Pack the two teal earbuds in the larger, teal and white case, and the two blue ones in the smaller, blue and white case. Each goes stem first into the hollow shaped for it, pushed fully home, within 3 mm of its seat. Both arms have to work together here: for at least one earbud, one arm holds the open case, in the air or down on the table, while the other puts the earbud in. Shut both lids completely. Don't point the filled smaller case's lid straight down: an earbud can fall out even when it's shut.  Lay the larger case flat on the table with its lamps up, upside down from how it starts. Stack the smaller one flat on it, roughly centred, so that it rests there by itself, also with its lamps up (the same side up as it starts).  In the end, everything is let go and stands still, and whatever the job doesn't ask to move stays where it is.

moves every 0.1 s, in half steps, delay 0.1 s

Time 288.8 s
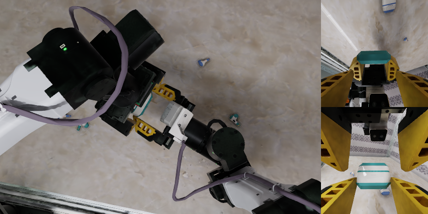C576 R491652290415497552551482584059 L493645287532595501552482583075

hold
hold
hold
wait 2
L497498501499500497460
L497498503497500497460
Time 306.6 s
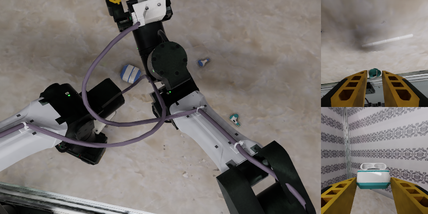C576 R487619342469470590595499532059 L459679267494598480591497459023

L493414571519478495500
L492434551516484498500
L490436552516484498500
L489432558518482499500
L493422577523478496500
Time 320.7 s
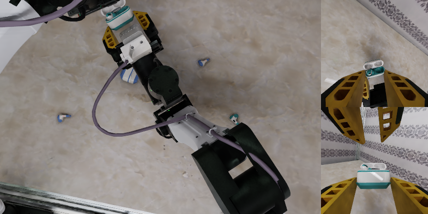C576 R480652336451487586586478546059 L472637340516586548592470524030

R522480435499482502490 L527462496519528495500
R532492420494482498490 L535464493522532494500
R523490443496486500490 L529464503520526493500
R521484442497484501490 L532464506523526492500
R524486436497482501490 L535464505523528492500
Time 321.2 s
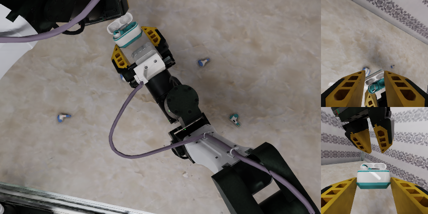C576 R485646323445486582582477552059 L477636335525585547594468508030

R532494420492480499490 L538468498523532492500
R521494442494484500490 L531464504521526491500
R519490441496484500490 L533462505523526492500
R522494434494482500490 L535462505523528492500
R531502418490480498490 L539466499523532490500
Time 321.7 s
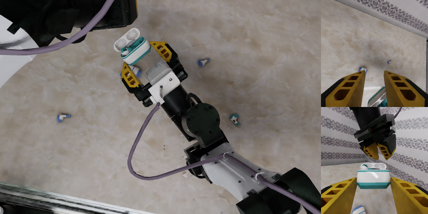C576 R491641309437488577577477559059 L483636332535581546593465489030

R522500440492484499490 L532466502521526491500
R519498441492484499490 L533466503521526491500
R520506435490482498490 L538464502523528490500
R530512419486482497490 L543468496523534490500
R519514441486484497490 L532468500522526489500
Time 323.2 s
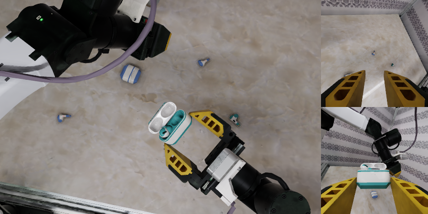C576 R507623271421483559562472574059 L501638320562572532573463443030

R525562428463480485490 L545480496525534486500
R514558445466484488490 L537480500522526487500
R500570474463486489490 L545490495522534487500
R492586499460490488490 L554498489523540486500
R493586508461494489490 L565510483526550484500
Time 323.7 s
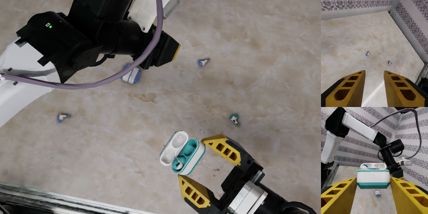C576 R512619259417484553556470578059 L507638316570567525560464429030

R496574509467496491490 L572526477525554486500
R496568509469498492490 L575542479525556486500
R498554506474498494490 L575554479524556488500
R499538504482500497490 L571558479524556488500
R500520500490500498490 L572558477525556486500
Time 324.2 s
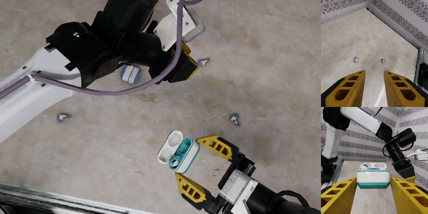C576 R511628261416494553553479582059 L518643308579561507532469410030

R500504500 L572556477524556484500
L574554478525558482500
R500494500 L557530493522542483500
R500492500 L558522495523542481500
R500492500 L559522492523544479500
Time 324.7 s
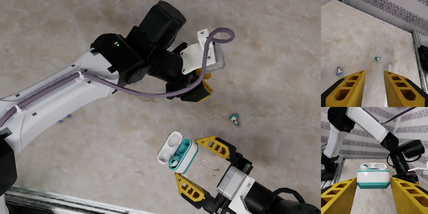C576 R511631261415498553553482583059 L528657300579559486502475403030

R500492500 L555518498520536482500
R500492500 L552540489517540485500
R500492500 L554550483517544485500
R500492500 L545542490513536488500
R500492500 L539552483512538492500
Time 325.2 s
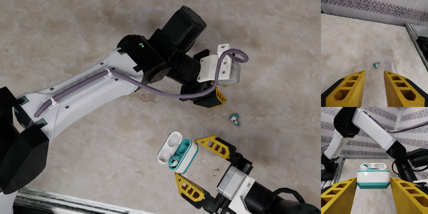C576 R511631261415498553553482583059 L538662297579555474478486403030

R500492500 L534554479509536493500
R500492500 L535552482509536493500
R500492500 L520546487504526495500
R500492500 L516542487503524497500
R500492500 L513538490501522496500
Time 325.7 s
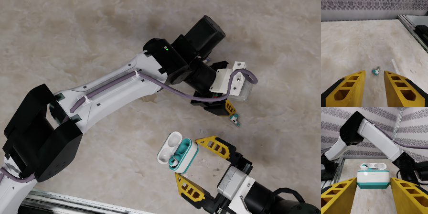C576 R511631261415498553553482583059 L545670292575555463460494409030

R500492500 L516536493501520496500
R500492500 L512538492501518498500
R500492500 L508540490498516499500
R500494500 L509536493498516499500
R500494500 L509534495498514499500
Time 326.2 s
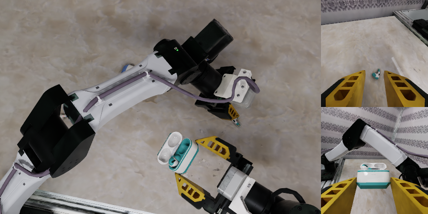C576 R511631261415497553553482583059 L548673291573555458451498413030

R500494500 L507534494497514501500
R500496500 L502534494496512500500
R500496500 L500532496495510502500
L497528497493506501500
L497524501493504501500
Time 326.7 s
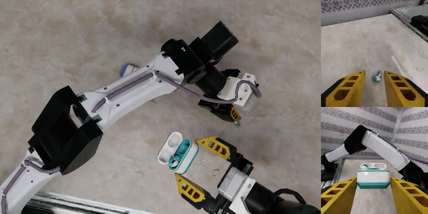C576 R511630260415497553553482583059 L549675290570555456446500416030

L497524501493504501500
L497524501493504501500
L497522501494504500500
L497520503
L497514503
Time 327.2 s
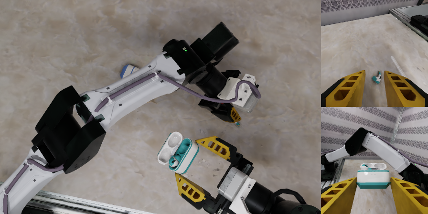C576 R511630260415497553553482583059 L550676289570554454445500416030

L498504506
L499498504
L500494504
L501496503
L500496504
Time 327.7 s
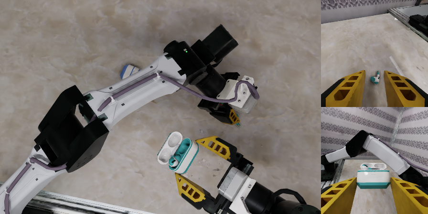C576 R511630260415497553553482583059 L550678288569554452444498417030

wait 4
L496518500501500503512
L493534501501502503512
L493538501501502503507
L492548499
L493550497
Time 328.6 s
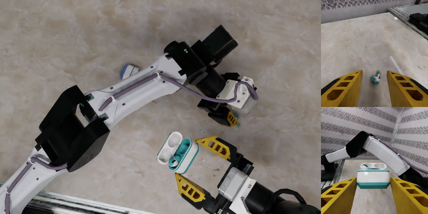C576 R511630260415497553553482583059 L549680289569554452443499418041

L494548498499502504500
L494546498
L497544497
L501534498
L503526499
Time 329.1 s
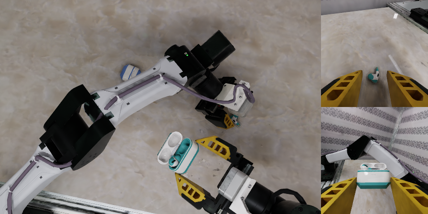C576 R511630260415497553553482583059 L549685288567555450443496418041

L503530497
L504536495
L504534495
L502530494
L500528494
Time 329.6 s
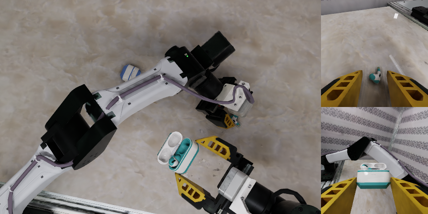C576 R511630260415497553553482583059 L549686288568555451443498418041

L500524496
L500522496
L500524496
L498522495
L497518497
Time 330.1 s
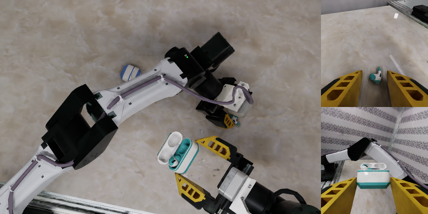C576 R511630260415497553553482583059 L549688288568555451443498418041

L499510497
hold
hold
hold
hold
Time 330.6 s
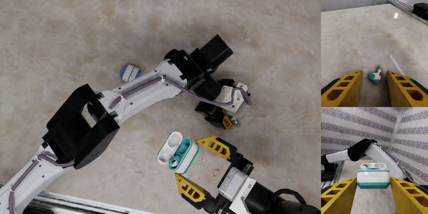C576 R511630260415497553553482583059 L549690288568555451443498418041

L501502498
L504502495500500500500
L504502495
L503502497
L502502494
L502502494
L501502496
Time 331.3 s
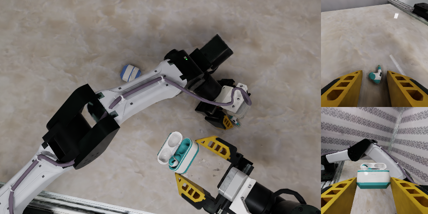C576 R511630260415497553553482583059 L549690288568554451443498418041

L502502494
L501502496
L501502496
L501502496
L501502496
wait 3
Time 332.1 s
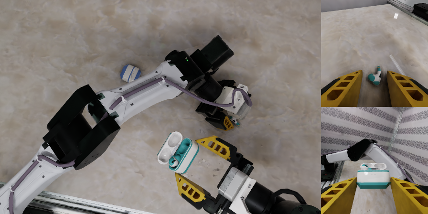C576 R511630260415497553553482583059 L550690288568554451442498418041

hold
L500502500500500500495
L500502500500500500495
L500502500500500500494
L498500499500500500494
L498500499499500502494
L498500499499500502494
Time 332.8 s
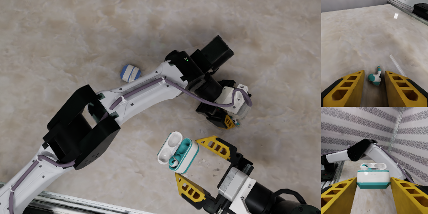C576 R511630260415497553553482583059 L550690288568554451442498418033

L498500499499500502494
L498500499500500500494
L500500500500500500494
L500500500500500500494
L498500499499500502494
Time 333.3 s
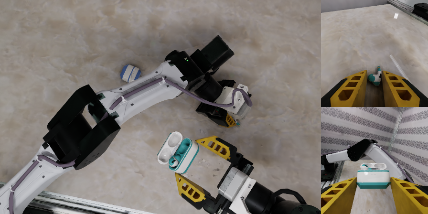C576 R511630260415497553553482583059 L550690288568554451442499418023

L498500499499500502494
L499500502500500500495
L499500502500500500507
hold
hold
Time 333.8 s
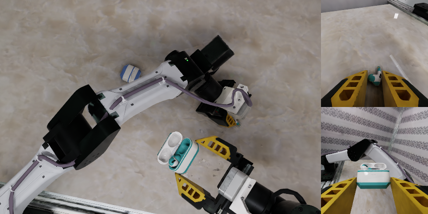C576 R511630260415497553553482583059 L550690288568554451442499418022

L499466502
L497430501497500501500
L482402501488490508500
L471376503482482512500
L457364504474474516500
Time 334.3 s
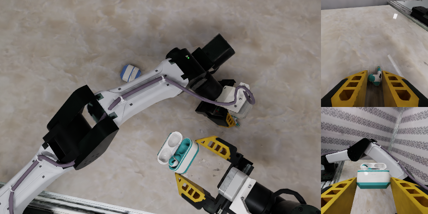C576 R511630260415497553553482583059 L548688287566556449444491418022

L452348507472470517500
L448346511472466517500
L443360514469464518500
L438376509466464521500
L438382505463464522500
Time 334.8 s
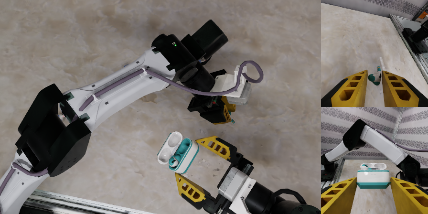C576 R511630260415497553553482583059 L540670286566556451462468413022

L439384501463464522500
L439382497463464522500
L439382495464464520500
L438384494464464520500
L438392492464464520500
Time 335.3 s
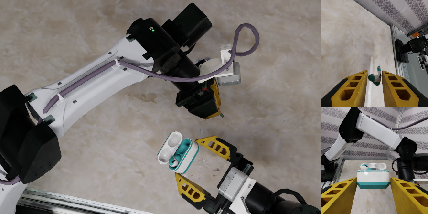C576 R511630260415497553553482583059 L531657287566557452489444418022

L438396492464464520500
L440400489464464520500
L442402489462464519500
L443406486462464519500
L443408486462464519500
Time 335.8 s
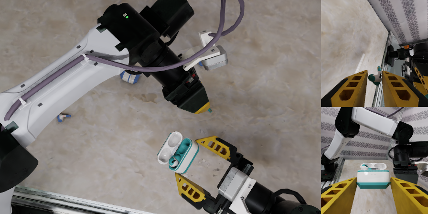C576 R511630260415497553553482583059 L522646286567558453516427433022

L445410482462464519500
L447412481464464520500
L450414480465464518500
L452418481465464518500
L452420481465464518500
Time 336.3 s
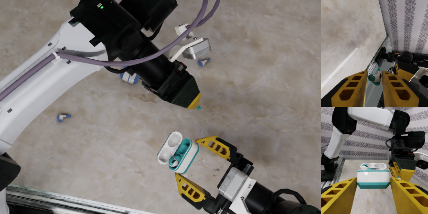C576 R511630260415497553553482583059 L515638285567558454541419458022

L454424481465462518500
L457426478465462518500
L458428476465462518500
L460432475465462518500
L462434476464462520500
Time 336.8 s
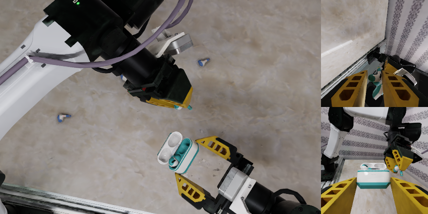C576 R511630260415497553553482583059 L510631282568558455560421487022

L464438477464462520500
L464438477464462520500
L467438476467460519500
L467438474467460519500
L468440472467460519500
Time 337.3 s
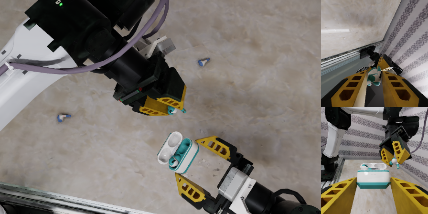C576 R511630260415497553553482583059 L507626279568558455571432520022

L471444471467460519500
L472448467466460521500
L475448466466460521500
L476448464468462520500
L478450459467462519500
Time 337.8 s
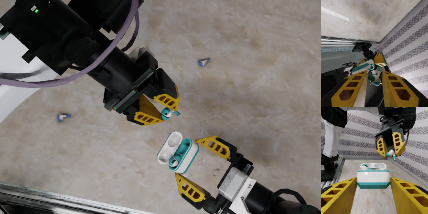C576 R511630260415497553553482583059 L505621276569559458571452551022

L483456456467462519500
L489462457467462519500
L498472467480472511500
L505478478492480503500
L506482490502488494500
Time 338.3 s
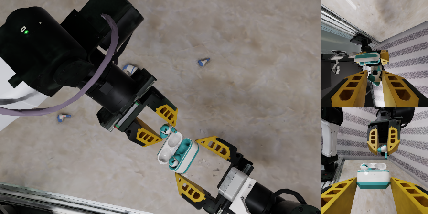C576 R511630260415497553553482583059 L504620268567560457565480573022

L507480494508492490500
L507476494511494489500
L507472492513496488500
L507472492512496486500
L503470493512496486500
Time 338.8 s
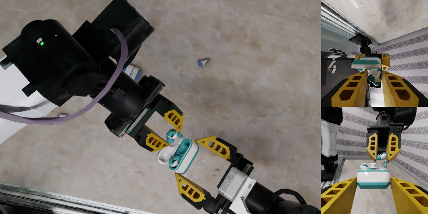C576 R511630260415497553553482583059 L507624267567561457564484575022

L499466497512496486500
L496466499513498488500
L496464499513498488500
L494464498513498488500
L494464498513498488500
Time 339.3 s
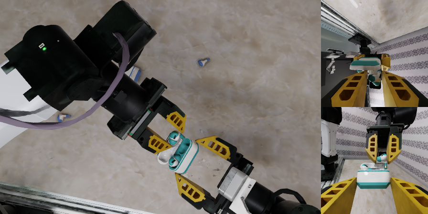C576 R511630260415497553553482583059 L507624267567561458563483576022

L494468498512498487500
L497476497508500490500
L500490500
hold
L502504501
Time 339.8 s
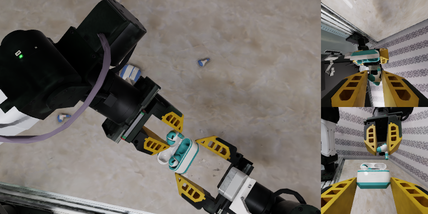C576 R511630260415497553553482583059 L506619267571559462561475575022

L502504501
L502504501
L502504501
L500504500
L500504500
L500504500
L500504500
L500504500
L501510498
L502516494498502499500
L501520492
L502508494
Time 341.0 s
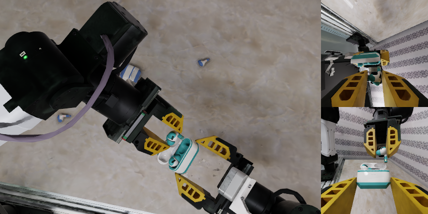C576 R511630260415497553553482583059 L506621266570559461561477575022

L507500494500502494500
L509494495501502492500
L510498491500502494500
L507492492500502494500
L502492494
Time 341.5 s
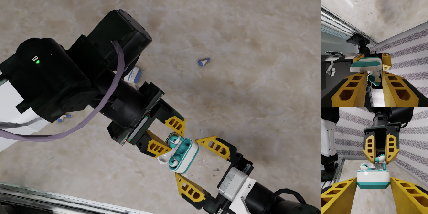C576 R511630260415497553553482583059 L508624266570559460562476575022

L500492496
L499492497
L499492497
L497492497
L497492497
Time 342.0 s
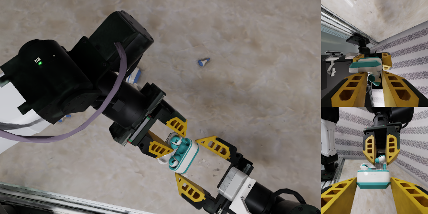C576 R511630260415497553553482583059 L508624265571558460562476574022

L497492497
L497492497
L499492497
L499494497
L498494499
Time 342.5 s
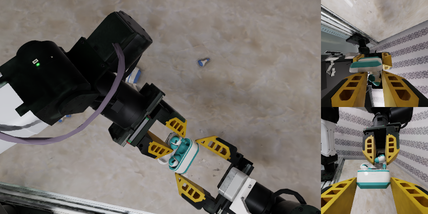C576 R511630260415496553553481583059 L508624265571558460562475575022

L501496498
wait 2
L501494498
L499492497501498496500
L499492497
L498494499
L502496501
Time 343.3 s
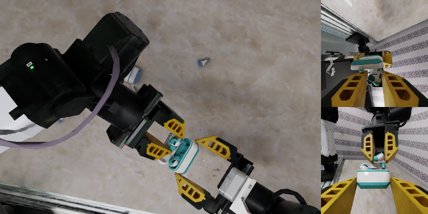C576 R511630260415496553553481583059 L507623265572557461561474575022

L503502503
L503504503
L503504503
L503504503
L503504503
L502504501
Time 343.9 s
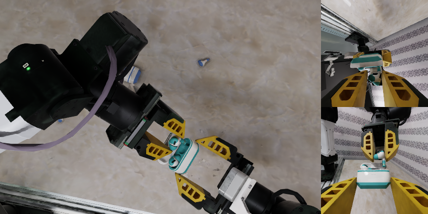C576 R511630260415496553553481583059 L507622265573557461561473575022

L502504501
L502504501
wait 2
L502506501
L504508500
L504510500
L506510500
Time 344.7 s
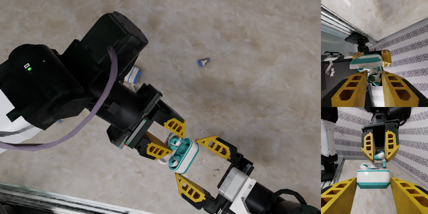C576 R511630260415496553553481583059 L508622265573557461561473575022

L506510500
L506510500
L509512499
L509512499
L512512498
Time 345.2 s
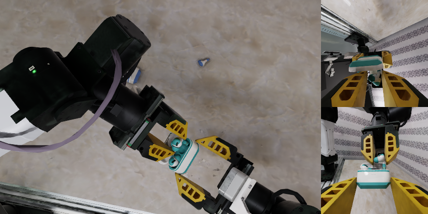C576 R511630260415496553553481583059 L508623264573556461561473575022

L514514497500500504500
L512512498
L511510500
L510510502
L508510501
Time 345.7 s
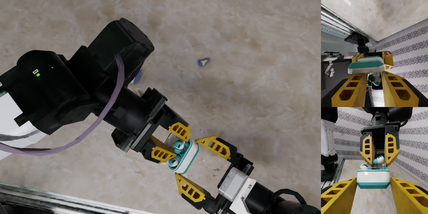C576 R511630260415497553553481583059 L509624264573557461561474575022

L508508501
L508508501
L508508501
L508506501
L506500500
R500494500 L504496500
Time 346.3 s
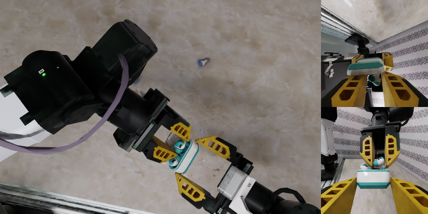C576 R511631261416498554553483583059 L510626264572558461561475575022

R500492500 L504496500
R500492500 L504496500
R500492500 L503496499
R500492500 L503496499
R500492500 L503496499
R500492500 L503496499
R498492499 L501496498
R498494499 L501496498
R498494499
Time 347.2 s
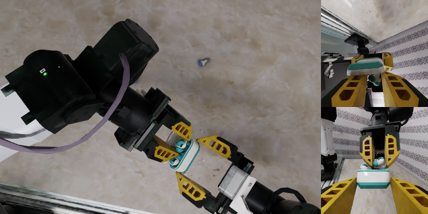C576 R512631261416498554554482583059 L510626264572558462561475575022

R498494499
R498496499
hold
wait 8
L501500498500500500514
L501500498500500500507
